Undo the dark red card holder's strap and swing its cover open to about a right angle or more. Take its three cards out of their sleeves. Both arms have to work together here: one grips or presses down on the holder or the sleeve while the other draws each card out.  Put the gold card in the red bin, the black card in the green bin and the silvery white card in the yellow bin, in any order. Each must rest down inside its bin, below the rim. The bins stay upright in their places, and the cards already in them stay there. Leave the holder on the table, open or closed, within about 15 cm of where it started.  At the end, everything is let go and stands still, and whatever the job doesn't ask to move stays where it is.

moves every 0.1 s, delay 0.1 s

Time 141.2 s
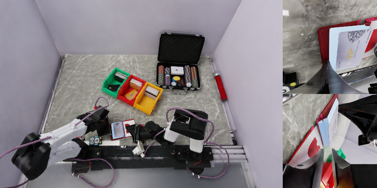C559 R480736326411545506454411493017 L457739325528593523592467520000

R485496500501502503500 L500502499
R483493501502503504500 L500502499
R485494501501503504500 L500502499
R487497502500503503500 L500502499
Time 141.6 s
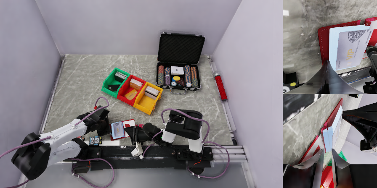C559 R478737325411546506454412492017 L457739325528593523592467520000

R488497503500503502500 L500502499
R487496504500503503500 L500502499
R486495503500503503500 L499502499
R489496503499502502500
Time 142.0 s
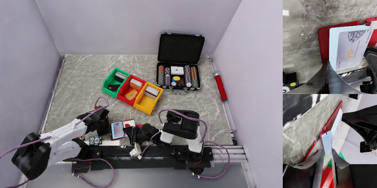C559 R476738325411545506454411491017 L457739325528593523592467520000

R491496502499502502500
R493495502499502502500
R494496502 L500502499
R494496502
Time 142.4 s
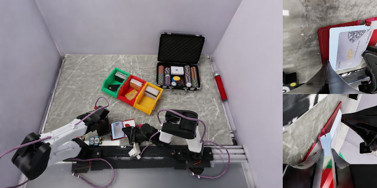C559 R475738325411545506455411491017 L457739325528593523592467520000

R494496501
R495496501
R497498501
hold
hold
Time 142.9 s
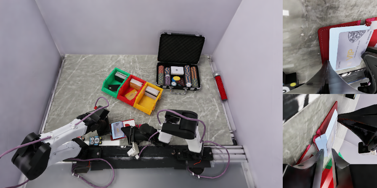C559 R473737326410543507456411492017 L457739325528593523592467520000

hold
hold
hold
R500500499500500500484
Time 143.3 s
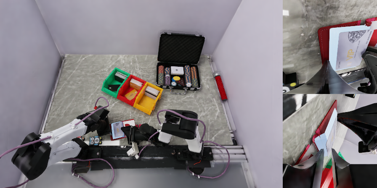C559 R473737326410543508456410493017 L457739325528593523592467520000

R500500499500500499484
R500500499500500500491
hold
hold
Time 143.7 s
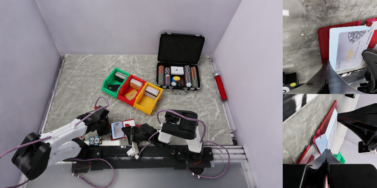C559 R473737326410543508456410493001 L457739325528593523592467520000

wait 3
R502500500
R502500500
R505500501
R508499501
R510499502
R510499502
R510499501
R508499500
R507499500
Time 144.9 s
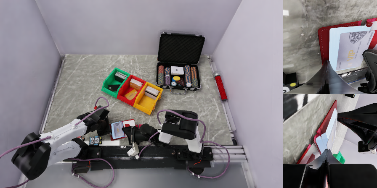C559 R474737326410543508456410493001 L457739325528593523592467520000

R507499500
R507499500
R506499500
R504500500
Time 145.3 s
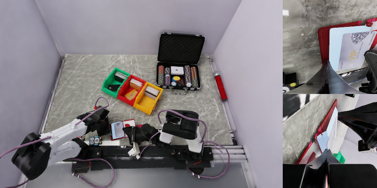C559 R475737326410543508456410493001 L457739325528593523592467520000

hold
hold
hold
R508499502
R516497503
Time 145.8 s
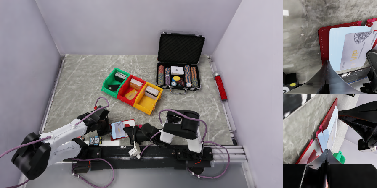C559 R476737326410543508456410493001 L457739325528593523592467520000

R523496504
R524495505
R524494506
R525493507501500499500
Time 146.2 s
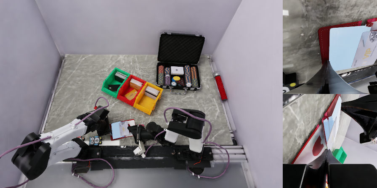C559 R483735327410543508456410494001 L457739325528593523592467520000

R524484514499505493500
R520476519498509486500
R515473523497512481500
R514481526495515475500
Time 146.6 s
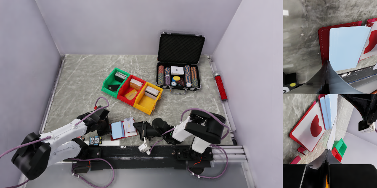C559 R490726331411544512455411496001 L457739325528593523592467520000

R518500527491518468500 L498494499
R525513526489519463500 L497488499
R529511526489520464500 L496482498
R529503527490521467500 L495477498
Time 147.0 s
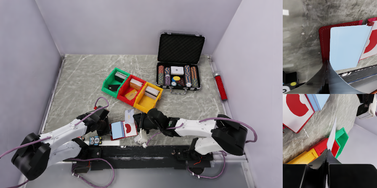C559 R490717339423560520439421506001 L457739324528594522593468520000

R530499528492522469500 L493464502
R531499529492522469500 L490454505503501498500
R533504529492521469500 L483448505503501498500
R534504528492520470500 L477449500502503498500
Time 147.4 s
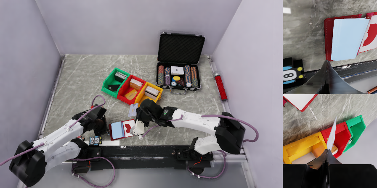C559 R495713347443578527425438522001 L454732324526594523592469522000

R529504520494516476500 L480461496500504499500
R528501519495516477500 L478463493498505504500
R528499521495516476500 L477462493497507508500
R523499520496514480500 L482465496499506506500
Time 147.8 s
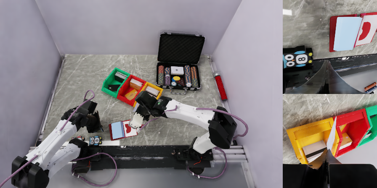C559 R501712354464589528418455537000 L447722324525594524592470523000

R526497527497514480500 L481469498498505511500
R532498529496514478500 L480476496496504516500
R528497527497513480500 L483479498497503515500
R526509528498509485500 L484479501498503518500
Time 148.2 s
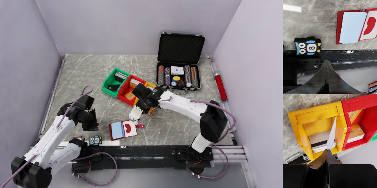C559 R506711362480594528418469548000 L442715324515597519596480522000

R526521522499505489500 L483482501499502519500
R522523518499503491500 L485482502500501517500
R515530513499501492500 L489484504502499511500
R507531508500499494500 L492487503503498506500
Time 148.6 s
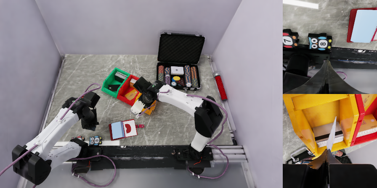C559 R512714369489596527421475555000 L438713323499599513598498519000

R503531505501498495500 L495488503503499502500
R502524504501498496500 L498488504503499501500
R500519505502498496500 L499488504503499500500
R500517505502499497500 L500489504503500500500
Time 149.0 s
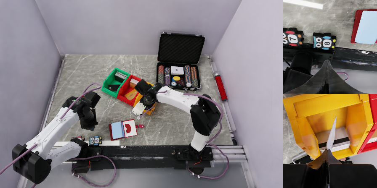C559 R514721369491596526420477556000 L437712323495599513598502519000

R500518503501499496500 L500493502
R502518503501499496500 L500497500
R502518503500499495500
R503517503501499495500
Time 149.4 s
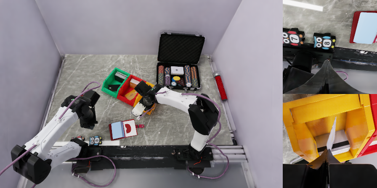C559 R513724370490596527420476555000 L437710324495599515598502520000

R502517502500499495500
R503514502500499495500
R503511502500499495500
R503509502501499496500
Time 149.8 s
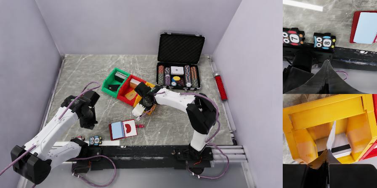C559 R513726370490596527420476555000 L436710324495599515598502520000

R503508501501499495500
R504508501500499495500
R504507501500499495500
R504506501500499496500
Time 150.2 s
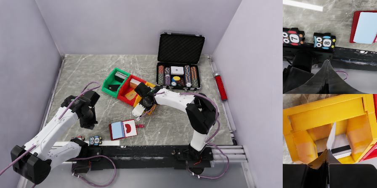C559 R513727370490596527420477555000 L437710324495599515598502520000

R503503501501500497500
R502501501
hold
hold
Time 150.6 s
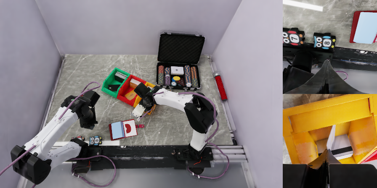C559 R514728371493596527419478555000 L437710324495599515598502520000

hold
hold
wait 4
R499500499499500500534 L500500501500500500540
R499500499499499500534 L500500501501500500540
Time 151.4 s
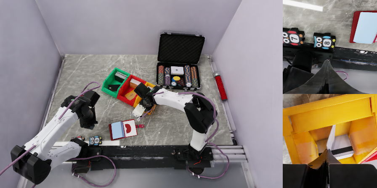C559 R514729371493596527419479555003 L437710324495599515598502520003

R499490499499499500529 L500500501500500500540
R499479499 L500500500500500500540
R499464499 L500500500500500500540
R497449501 L500500500500500500530
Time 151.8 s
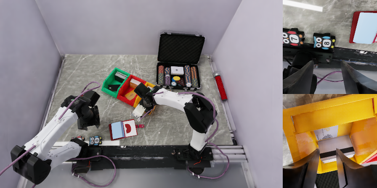C559 R515729370494596527419480555034 L437710324495599515598502520053

R497452501 L500500500500500500507
R499449499
R503449496
R509448488
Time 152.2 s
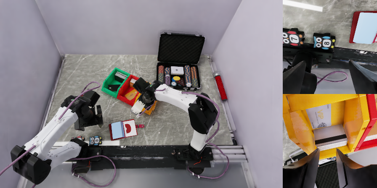C559 R513719371494596527419480555034 L437710324495599515598502520083

R515447480
R520452475
R526460471
R532469470
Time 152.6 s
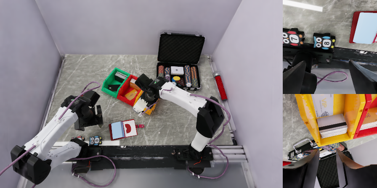C559 R516706367494596527419479554034 L437710324495599515598502520083

R535478469
R541485468
R542488472
R542491475
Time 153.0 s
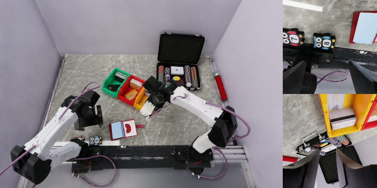C559 R525699359493596528419478554034 L437710324495599515598502520083

R532493482
R528495486
R523497488
R524500488
